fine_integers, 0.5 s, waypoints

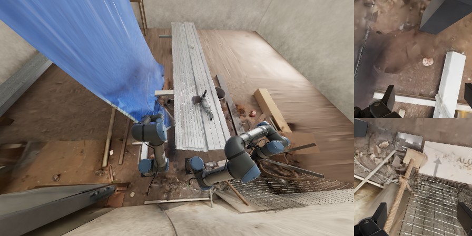R -4 -676 608, -12 8 -99, 34 -93 -12, 88. L 263 141 424, -30 14 -94, -26 94 23, 88. Camera -118 -8 1564, 51 -6 -86, -5 -100 4
-361,-67555,60783,-29897,-5398,1541,8759,26255,14084,42350,4193,-28118,-2738,8753

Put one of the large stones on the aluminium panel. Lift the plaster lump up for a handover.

-1720,-68165,59382,-30425,-2895,-560,8760,27043,16015,39982,4427,-27787,-3684,8754
